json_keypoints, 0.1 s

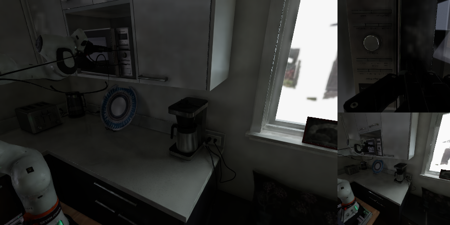R 541 67 680, 99 -8 -11, 8 100 3, 11. Camera -235 -739 710, 82 45 -36, 47 -88 -2
{"arm": {"points": [421.8, 76.2, 692.8, 539.4, 51.4, 679.1, 542.0, 82.0, 680.1]}}

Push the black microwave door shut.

{"arm": {"points": [440.3, 93.2, 696.2, 558.6, 72.7, 681.5, 560.0, 103.0, 682.1]}}
